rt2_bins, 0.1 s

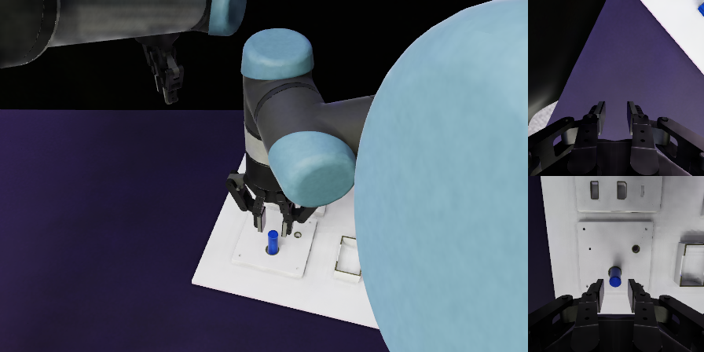R 365 -20 85, -1 0 -100, -27 -96 0, 28. L 620 158 128, 0 0 -100, -87 -49 0, 26. Camera -115 -3 713, 67 0 -74, -1 -100 0

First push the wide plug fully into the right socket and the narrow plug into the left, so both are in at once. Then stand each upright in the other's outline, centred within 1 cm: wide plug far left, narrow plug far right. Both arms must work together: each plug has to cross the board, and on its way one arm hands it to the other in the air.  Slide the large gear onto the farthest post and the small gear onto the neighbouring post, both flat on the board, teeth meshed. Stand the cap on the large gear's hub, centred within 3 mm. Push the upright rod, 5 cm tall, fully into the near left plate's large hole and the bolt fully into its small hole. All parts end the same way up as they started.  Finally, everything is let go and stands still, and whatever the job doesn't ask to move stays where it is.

0 129 128 129 128 128 128 169 128 128 128 128 128 128 176
